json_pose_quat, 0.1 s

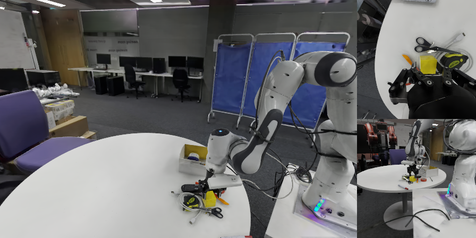R 401 290 46, -1 0 -100, 65 76 0, 66. Camera 147 882 681, 58 -73 -37, -77 -63 4
{"arm": {"position": [0.401, 0.290, 0.046], "rotation": [0.003, -0.347, -0.938, -0.001], "gripper": 0.066}}

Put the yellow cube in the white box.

{"arm": {"position": [0.410, 0.292, 0.036], "rotation": [-0.002, -0.335, -0.942, 0.002], "gripper": 0.065}}
